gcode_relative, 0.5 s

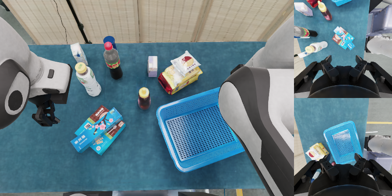R 339 -251 332, 4 0 -100, -100 -1 -4, 85. L 322 253 314, -2 2 -100, -100 -1 2, 85. Camera 130 -14 851, 38 1 -92, 2 -100 0

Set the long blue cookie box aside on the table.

T1 G91 G1 X-7.4 Y91.6 Z-28.4 A-0.4 B0.5 C8.5 S84.9
T2 G91 G1 X2.6 Y27.3 Z4.6 A-0.1 B-0.1 C0.0 S85.0
